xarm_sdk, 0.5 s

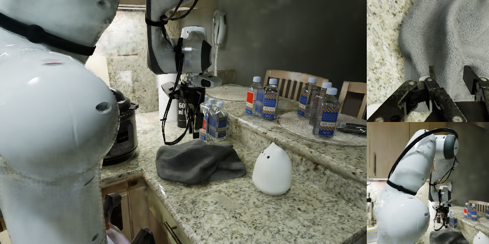R 512 248 364, -1 -2 -100, 49 87 -2, 43. Camera -62 -302 706, 64 68 -35, 72 -69 0
arm.set_servo_cartesian([511.5, 248.0, 363.9, -178.9, 0.3, 150.9])
arm.set_gripper_position(416)

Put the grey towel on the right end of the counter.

arm.set_servo_cartesian([527.6, 253.3, 286.5, -180.0, -0.2, 151.9])
arm.set_gripper_position(322)
